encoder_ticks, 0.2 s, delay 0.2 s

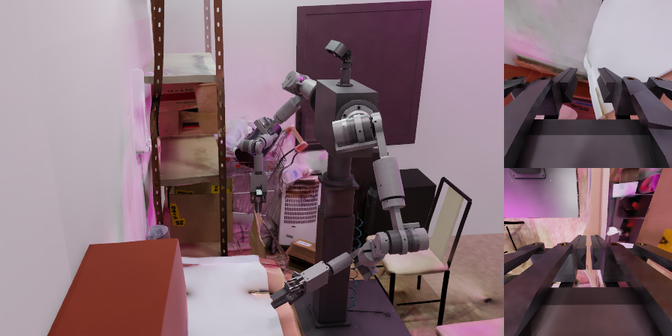R joints 118 -60 -130 -102 45 97 -29, 258 -330 53, 1 -1 -100, 100 -1 1, 6. L joints 102 63 -15 -84 66 100 -69, 304 550 136, 90 34 -26, -11 -41 -91, 31. Camera 514 1774 1060, -10 -93 -34, -99 11 0
3395,1364,571,884,2560,3154,1721,6,3208,2766,1878,1087,2797,3187,1258,31

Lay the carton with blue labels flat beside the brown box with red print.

3395,1364,571,884,2560,3154,1721,0,3025,2939,1753,862,2588,3148,1405,32
